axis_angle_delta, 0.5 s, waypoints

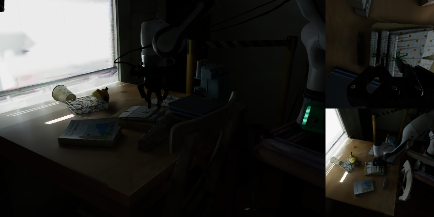R 462 445 77, -1 -2 -100, 84 55 -2, 38. Camera -438 1104 449, 75 -58 -33, -62 -79 0

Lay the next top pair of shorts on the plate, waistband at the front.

position: 0.6 0.7 -1.8; rotation: 0.90 -0.31 -0.32 1.4; gripper: 3.8
